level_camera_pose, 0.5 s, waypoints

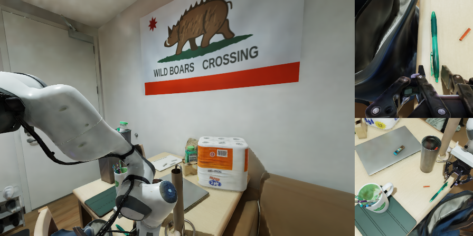R -195 552 519, -48 81 33, 58 2 81, 35. Camera 575, 0 11 99, 100 2 0
R451638380452581533558502581035

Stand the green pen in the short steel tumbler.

R452640380454582533558500581035
